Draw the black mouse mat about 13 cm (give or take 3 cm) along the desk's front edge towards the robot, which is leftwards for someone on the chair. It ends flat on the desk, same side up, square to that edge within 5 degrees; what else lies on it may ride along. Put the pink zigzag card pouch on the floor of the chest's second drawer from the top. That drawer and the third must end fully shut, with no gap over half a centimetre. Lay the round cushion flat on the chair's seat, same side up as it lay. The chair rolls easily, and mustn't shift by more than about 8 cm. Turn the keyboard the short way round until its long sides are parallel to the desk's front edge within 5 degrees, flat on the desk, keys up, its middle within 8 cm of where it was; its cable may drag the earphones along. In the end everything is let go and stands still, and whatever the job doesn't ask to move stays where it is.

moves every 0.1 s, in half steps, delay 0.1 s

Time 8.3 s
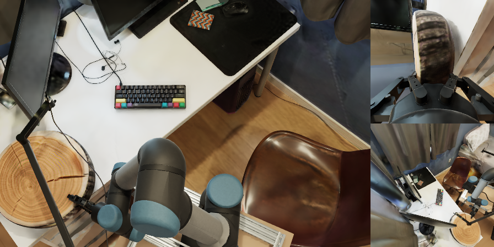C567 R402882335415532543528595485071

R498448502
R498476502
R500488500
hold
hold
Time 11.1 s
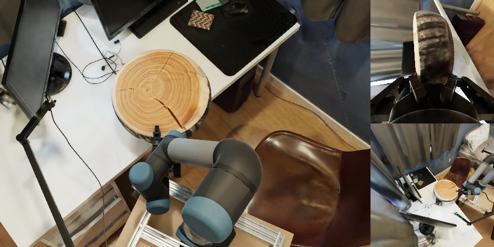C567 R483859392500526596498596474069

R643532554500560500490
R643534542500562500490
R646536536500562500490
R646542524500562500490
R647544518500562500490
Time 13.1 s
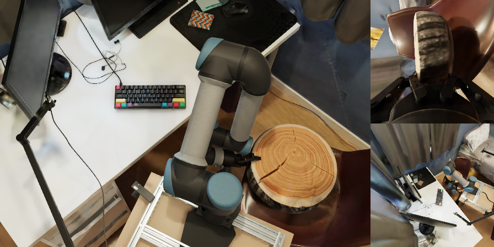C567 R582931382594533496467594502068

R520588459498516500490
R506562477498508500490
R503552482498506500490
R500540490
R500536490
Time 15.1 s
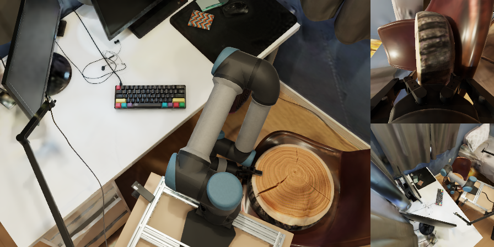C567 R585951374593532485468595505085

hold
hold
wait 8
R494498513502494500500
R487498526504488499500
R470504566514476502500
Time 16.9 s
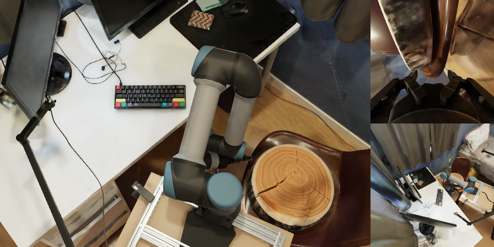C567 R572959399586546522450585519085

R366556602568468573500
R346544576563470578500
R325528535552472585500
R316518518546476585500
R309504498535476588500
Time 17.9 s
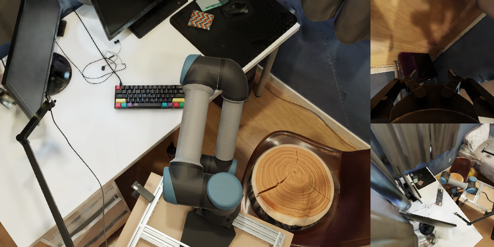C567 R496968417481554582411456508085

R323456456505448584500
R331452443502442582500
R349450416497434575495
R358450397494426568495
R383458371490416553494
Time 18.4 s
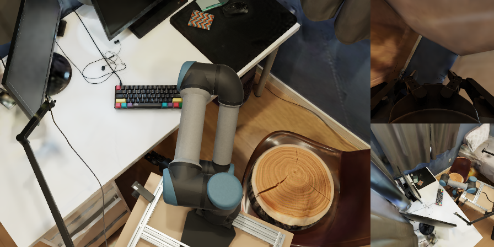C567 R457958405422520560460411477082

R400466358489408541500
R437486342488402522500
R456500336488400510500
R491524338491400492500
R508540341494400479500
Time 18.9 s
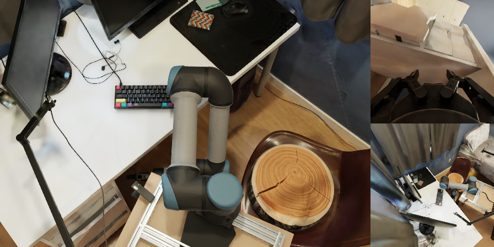C567 R440953370401500490502403474078

R510548366500418476500
R498546386506436479500
R482528430506466489500
R479512458505484495500
R484500487
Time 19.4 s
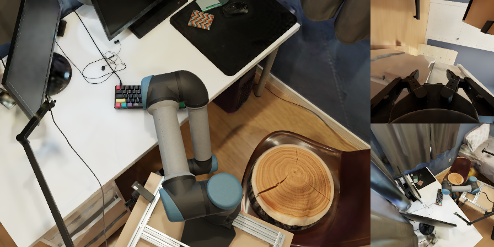C567 R439962344420514442501403475078

R492500497
hold
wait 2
R490498510500502500500
R482496519500504500500
R470494531502508498500
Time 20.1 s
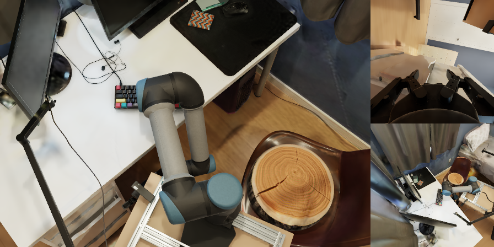C567 R437962343420515442501403475078

R467494537502508498500
R465496538502508498500
R467498537
R472498530500504500500
R479498525
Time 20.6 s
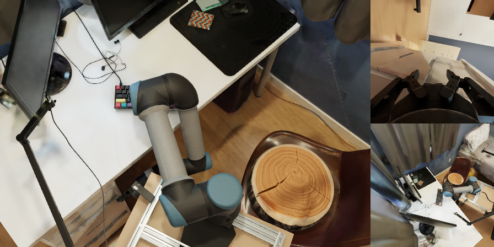C567 R430961350417516446498403474078

R487498516
R492498513
R492498511
R492498511
R494498511
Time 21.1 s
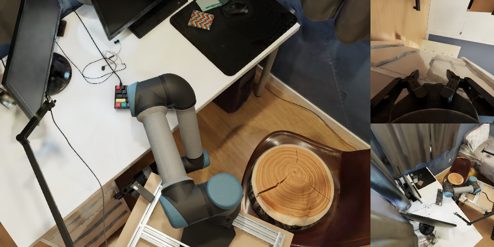C567 R428961352417516446498403475078

R496498511
R496498511
R496498511
R496496511
R496496511
R496498511
R496498511
R504494501
R512488492
R518476491494502497500
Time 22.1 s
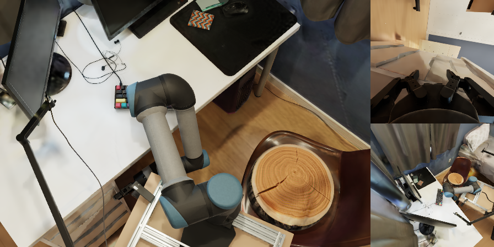C567 R429960352417516446498403475078

R518468493485502493500
R514450502472502489500
R511438506466502486500
R506438511466502486500
R504446509472502487500
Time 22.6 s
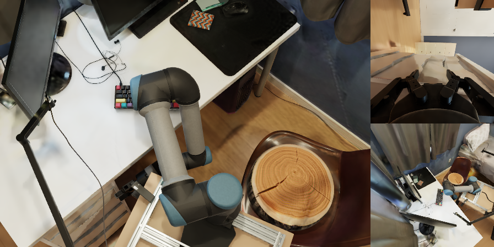C567 R432950351418512444489401495078

R496462511483502493500
R492472513492502497500
R492488509
R497494504
hold
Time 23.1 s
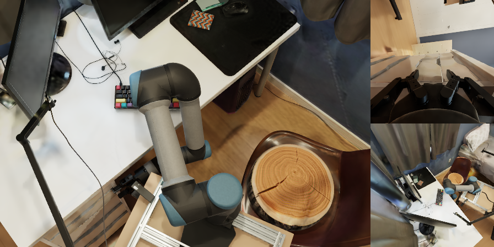C567 R431945353417510445486401503078

hold
R495504505
R492512509
R492514509
R495512505
R498510502
R498512500
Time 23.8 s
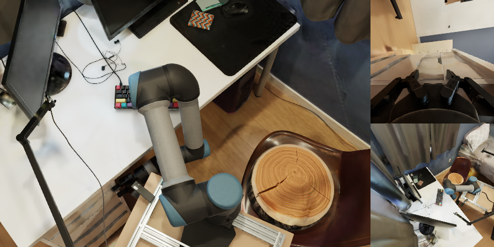C567 R429947355417510445486401502078

R500510498
R500506498
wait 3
R500504500
hold
hold
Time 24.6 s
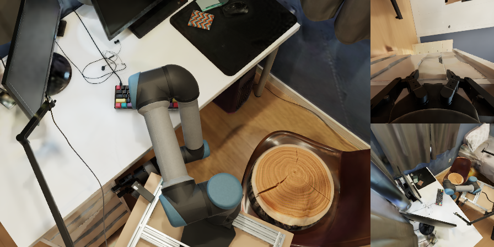C567 R429948355417510445486401503078

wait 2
R500500498
R502500498
R505500497
R505502495
R508502491
R508502489
R511500486
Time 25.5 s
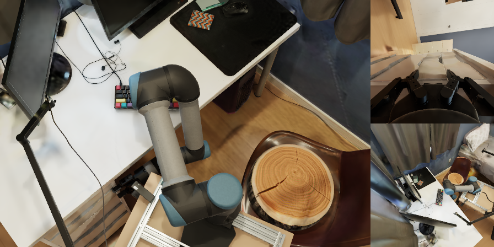C567 R430948354417510445486401503078

R513500486
R513502484
R513502486
R508500487
R508500489
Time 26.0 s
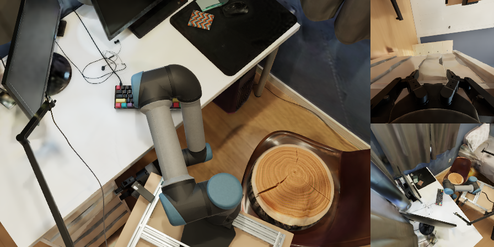C567 R432948351417510445486401503078

R505500493
R505500497
hold
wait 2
R500488500
R498478502
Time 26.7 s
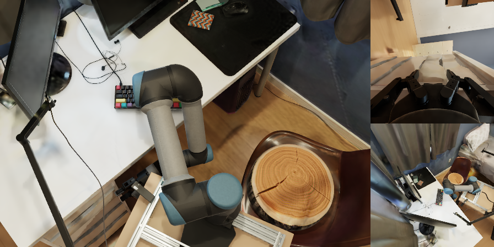C567 R433948351417510445486401503078

R490480512
R482490521
R485498518
R490498508
R497498504
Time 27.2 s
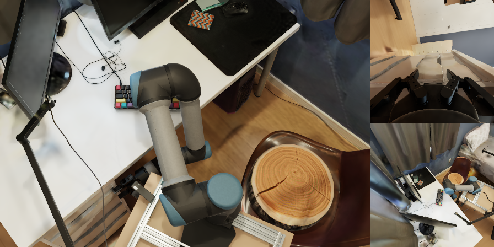C567 R431946353417510445486401503078

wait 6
R495504503
R493508505
R493510505
R498510502
R500510498
R500512498
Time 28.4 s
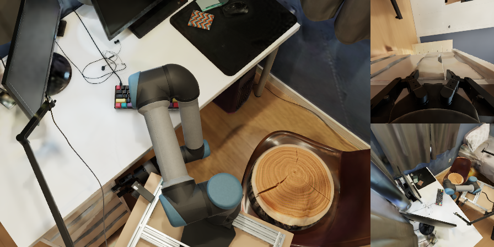C567 R429947355417510445486401502078

R500510498
R500506498
R501504496
R501502496
R501502496
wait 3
R503502496
R503502494
R505502493
R508502491
R510502488
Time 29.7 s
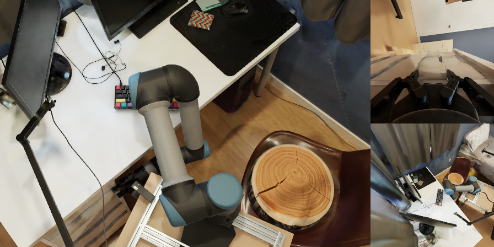C567 R430948354417510445486401502078

R511502486
R513502484
R515502482
R516502480
R516502480
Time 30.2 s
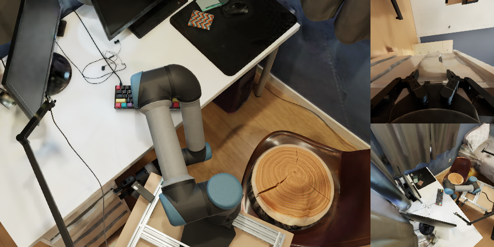C567 R432948352417510445486401502078

R515502482
R516502480
R516502480
R515502482
R516502480
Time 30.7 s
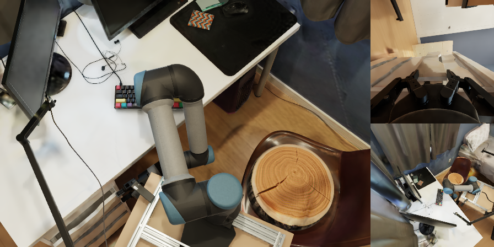C567 R434948349417510445486401503078

R515502482
R513502482
R513502484
R511502486
R511502486
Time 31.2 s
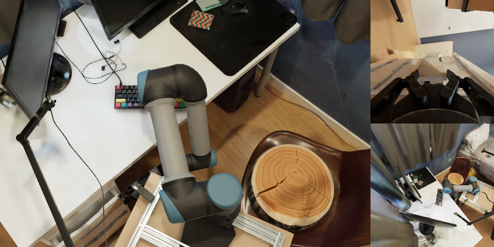C567 R437948347417510445486401503078

R508502489
R505502493
R503502494
R503502494
R503502496
R503502494
R503502496
R503502496
R506498501
R509492506504498501500
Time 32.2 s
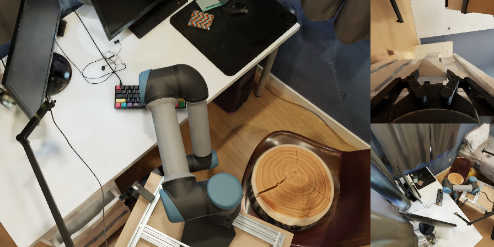C567 R438948346417510445486401503078

R520492522509490506500
R528494534516484511500
R515504543514488511500
R496510542509496506500
R474516540504506503500
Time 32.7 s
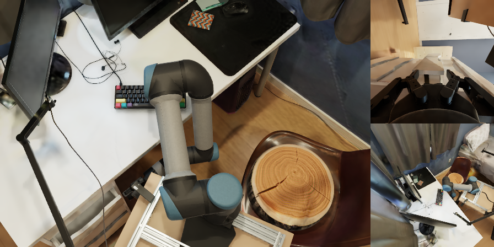C567 R440948353420510440491401494078

R469518539502508500500
R469512523500508500500
R476506510
R479502490
R479502482
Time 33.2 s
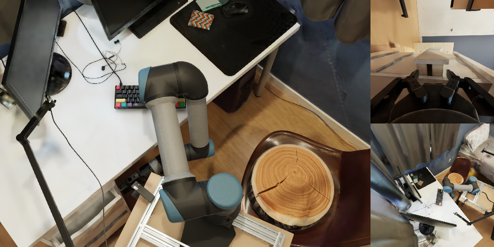C567 R435950358418511444491401494078

R480502478
R480500478
R498500475500498500500
R513500472498492500500
R538500458498484500500
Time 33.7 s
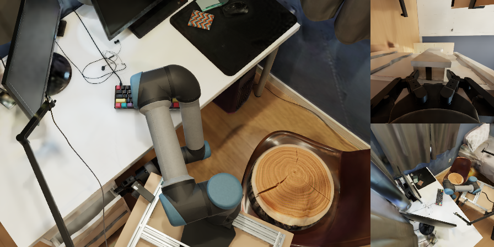C567 R432950354418511443492401493078

R548500446498478500500
R558500439500474500500
R555500441500474500500
R543500455500480500500
R530500467500486500500
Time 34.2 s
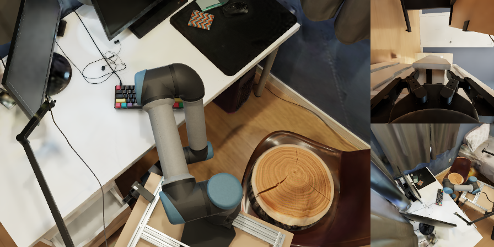C567 R442950343429511430493401492078

R515500482498494500500
R508500489
R503498492
R503498494
R503500494
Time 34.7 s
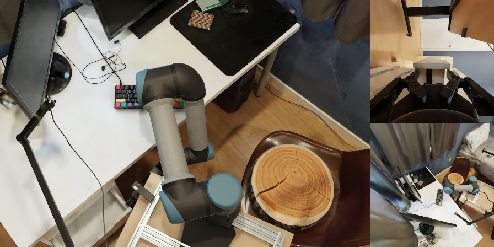C567 R444950340432511427493401492078

hold
hold
hold
hold
R508500512
R516498523502502500500
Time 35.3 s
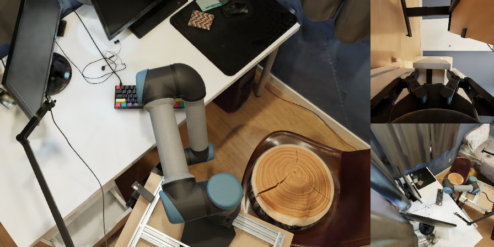C567 R445950340432510427493401492078

R539492554504506501500
R555488577508508501500
R580466600513514506500
R591448606517520509500
R602422600523520510500
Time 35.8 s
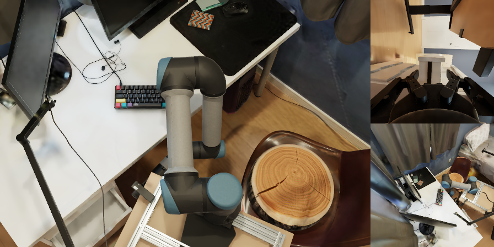C567 R459945356426512434495401487078

R603414592527516509500
R607402574533500506500
R608398564536490504500
R606388544538472501487
R604380531541464499487
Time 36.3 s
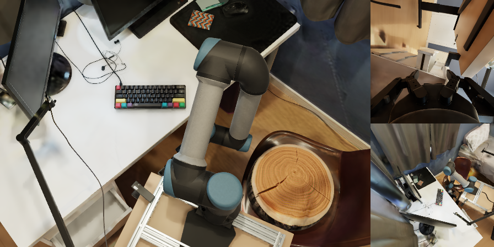C567 R480926371425522438500406466077

R589368512545444498479
R577360504549432499490
R547368510555420502482
R526380525558418506490
R491408572563422511482
